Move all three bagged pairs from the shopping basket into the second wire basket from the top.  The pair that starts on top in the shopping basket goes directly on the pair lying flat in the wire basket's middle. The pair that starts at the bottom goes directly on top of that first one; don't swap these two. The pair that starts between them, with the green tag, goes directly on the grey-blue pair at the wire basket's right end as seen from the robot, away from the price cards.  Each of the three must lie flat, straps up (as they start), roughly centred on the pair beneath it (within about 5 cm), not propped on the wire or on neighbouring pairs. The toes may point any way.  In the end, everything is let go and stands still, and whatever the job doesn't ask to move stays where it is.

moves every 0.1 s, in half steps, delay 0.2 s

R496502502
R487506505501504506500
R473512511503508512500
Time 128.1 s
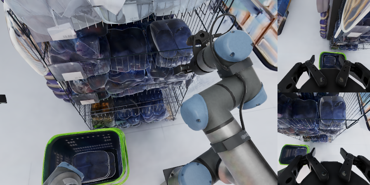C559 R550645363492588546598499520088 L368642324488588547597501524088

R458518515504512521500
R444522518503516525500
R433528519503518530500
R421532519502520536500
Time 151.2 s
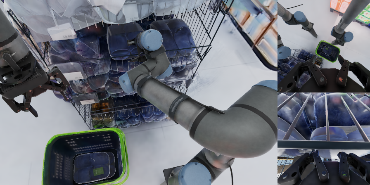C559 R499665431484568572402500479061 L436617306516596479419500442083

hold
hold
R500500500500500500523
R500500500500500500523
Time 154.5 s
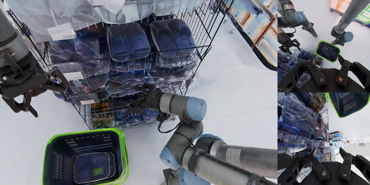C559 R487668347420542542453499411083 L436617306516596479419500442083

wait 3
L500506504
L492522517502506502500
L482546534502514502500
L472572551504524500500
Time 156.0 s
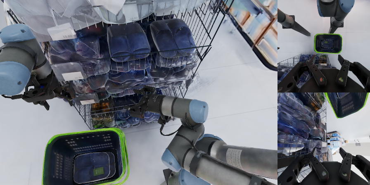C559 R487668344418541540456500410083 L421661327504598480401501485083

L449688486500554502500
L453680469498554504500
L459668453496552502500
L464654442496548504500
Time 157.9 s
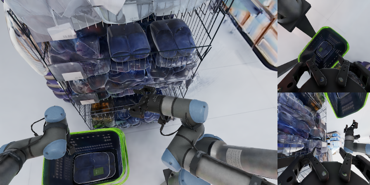C559 R487668344418541540456500410083 L403738307484597480424500564083

L488552531500516500500
L488564533500518500500
L488576535500520498500
L488588533500522498500
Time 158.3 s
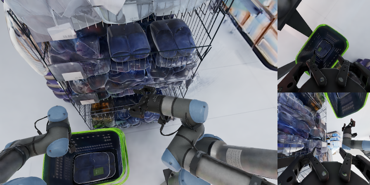C559 R487668344418541540456500410083 L401746312482597482429500570083

L487596529500524498500
L489600523500524500500
L490604515500526500500
L493606505500528500500
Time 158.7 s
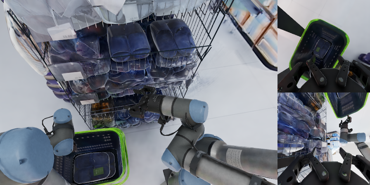C559 R487668344418541540456500410083 L399762319481597485439500579083

L496608496500528500500
L497604488498528500500
L500600480498526502500
L501592474498526502500
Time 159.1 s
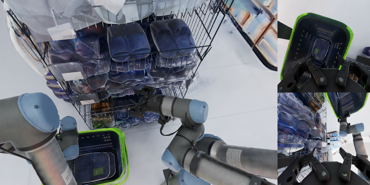C559 R487668344418541540456500410083 L397781320479597490454499589083

L504584468500526502500
L506574464500524500500
L506566460498522500500
L506556460498518502500
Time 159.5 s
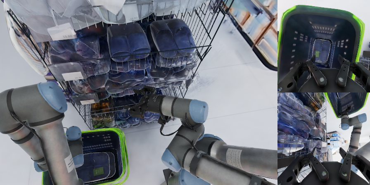C559 R487668344418541540456500410083 L398798316476597493470499595083

L506546464498516502500
L506534468500514502500
L505524476500510500500
L504514484
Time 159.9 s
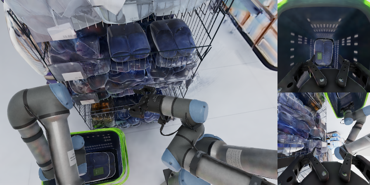C559 R487668344418541540456500410083 L399808309475597495481500598083

L501506492
hold
hold
hold
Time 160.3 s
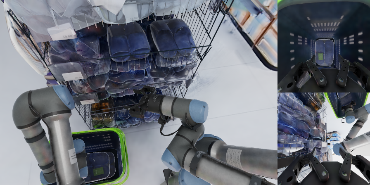C559 R487668344418541540456500410083 L399810307475597496484499599083

hold
L500512504
L496548520
L492596539
L490642549
L493670547
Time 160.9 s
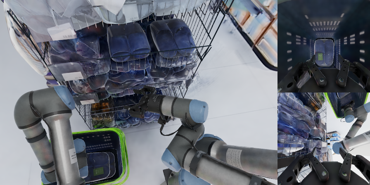C559 R487668344418541540456500410083 L399816309475597496484500599083

L496686540
L499686526
L500668514
L502636504
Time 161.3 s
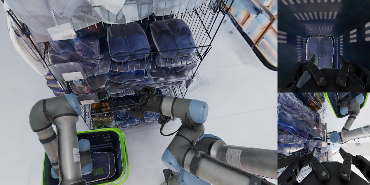C559 R487668344418541540456500410083 L397847317475597496484500599083

L502586500
L502538498
L500508500
hold
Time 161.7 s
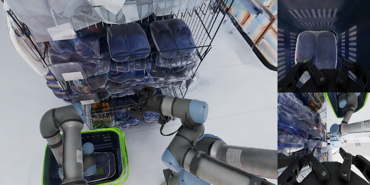C559 R487668344418541540456500410083 L398869318475597496484500599083

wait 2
L502526502
L504574502
L506594501
L504560498
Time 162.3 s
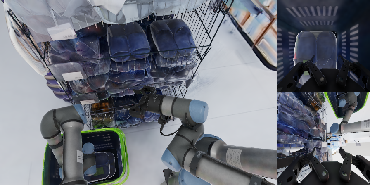C559 R487668344418541540456500410083 L398872319475597496484500599083

L502518498
hold
hold
hold
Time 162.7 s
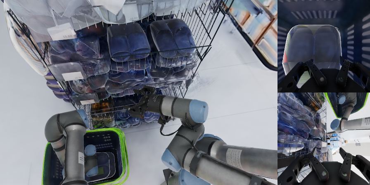C559 R487668344418541540456500410083 L398882319475597496484500599083

L500498500500500500460
L500496500500500500460
L500496500500500500460
L500496502500500500460
L500498500500500500460
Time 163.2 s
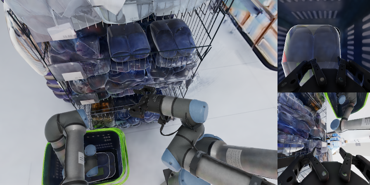C559 R487668344418541540456500410083 L398882319475597496484500599064

L500498500500500500460
L500498502500500500460
hold
L502450502
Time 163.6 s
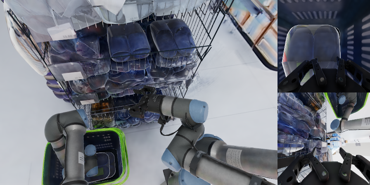C559 R487668344418541540456500410083 L398882318475597496484500599061

L502404500500498500490
L504368502
L502372504500496500490
L504370504500496500490
L502372504500494500490
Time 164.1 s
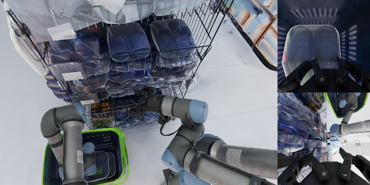C559 R487668344418541540456500410083 L399865318475597495483500599061

L504370502
L502372502500496500490
L504370502500496500490
L502372502
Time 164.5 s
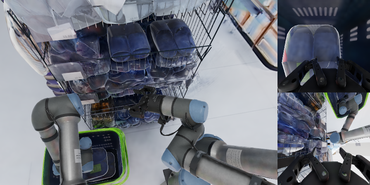C559 R487668344418541540456500410083 L399841319475597495480500598061

L504370502502496500490
L504372502502496500490
L504370502500494500490
L504372502
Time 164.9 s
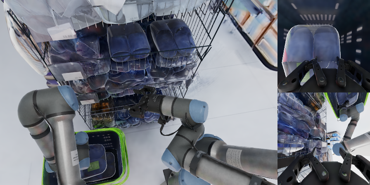C559 R487668344418541540456500410083 L400817319475597494478500598061

L510372503500492500490
L516372504502486500490
L530382503502472500490
L542394503500464500490
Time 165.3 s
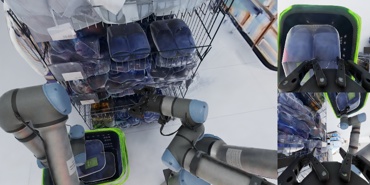C559 R487668344418541540456500410083 L401793319475597493474501596061

L550412504500458500490
L550420506500458500490
L548430505502456500490
L546432505500456500490
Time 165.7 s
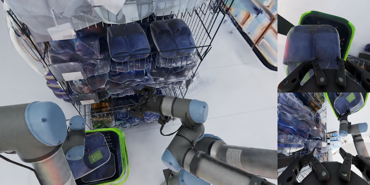C559 R487668344418541540456500410083 L409774319477597487452501588061

L544434505500456500490
L544434505500456500490
L544436505502456500490
L544436505502456500490
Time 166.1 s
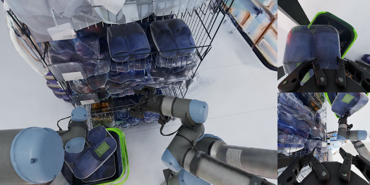C559 R487668344418541540456500410083 L417762319482596481430501571061

L542438505500456500490
L542438505500456500490
L540440504500456500490
L540440504502456500490
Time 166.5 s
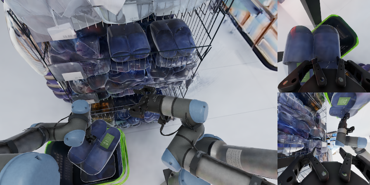C559 R487668344418541540456500410083 L425750320488596477412500548061

L540442504500456500490
L540442504500456500490
L540442504500458500490
L540442504502458500490
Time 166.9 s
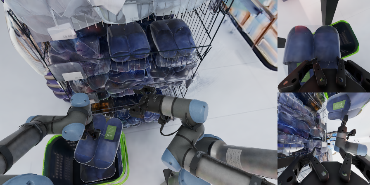C559 R487668344418541540456500410083 L432740320494596474402500522061

L542440505500456500490
L540440504500456500490
L540440504500456500490
L540440502502456500490
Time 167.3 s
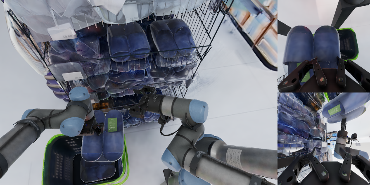C559 R487668344418541540456500410083 L440729321501596473400500494061

L542438505500456500490
L542438505500456500490
L544438505500456498490
L544436503502456498490
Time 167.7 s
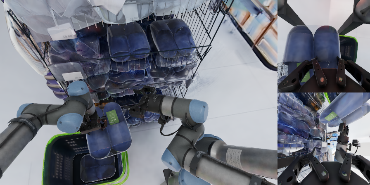C559 R487668344418541540456500410083 L447718321509596475406499466061

L546434505502456500490
L546432505500456500490
L548430505500456500490
L548428503500456500490
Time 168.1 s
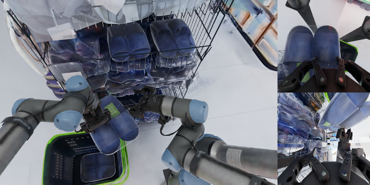C559 R487668344418541540456500410083 L455706322515597479419500441061

L550424504500456500490
L552422504500456500490
L542410505500464498490
L532400504500470500490
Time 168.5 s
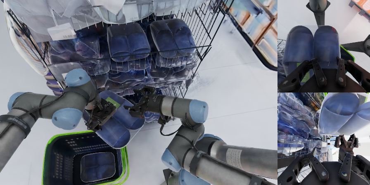C559 R487668344418541540456500410083 L464693322521596484440499420061

L516392504500482500490
L508394501502486500490
L502432502
L500472500
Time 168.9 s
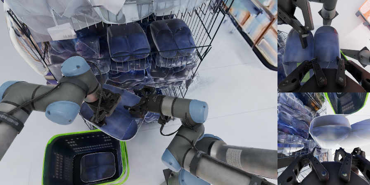C559 R487668344418541540456500410083 L469675323523596487454499411061

hold
hold
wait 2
R500500500500500500460
R502500500500500500460
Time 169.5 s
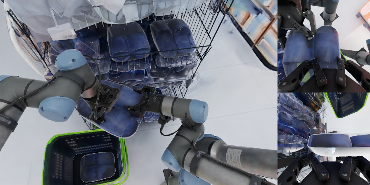C559 R487668344418541540456500410083 L469669323523597489456500410061

R502498500500500500460
R502498498500500500460
R500500498500500500460
R500500498500500500460
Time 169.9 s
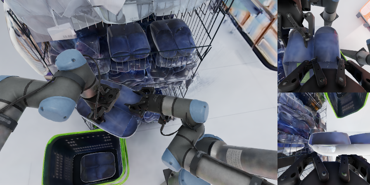C559 R487668344418541540456500410064 L469669323523597489456500410061

R498502500500500500460
R498502500500500500460
hold
hold
